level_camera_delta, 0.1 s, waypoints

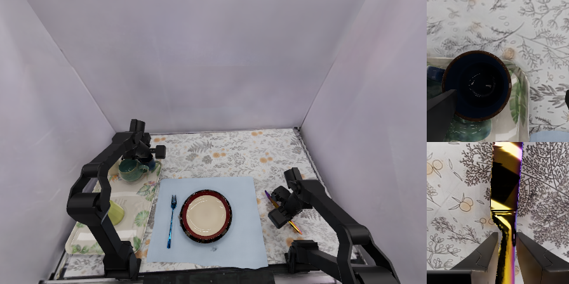R 291 754 244, 0 100 0, 86 0 51, 11. L -323 685 505, 0 93 37, 100 0 1, 86. Camera 797, -1 75 66, 100 2 0

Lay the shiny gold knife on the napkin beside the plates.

R470498509500504501489 L500500501500500500501
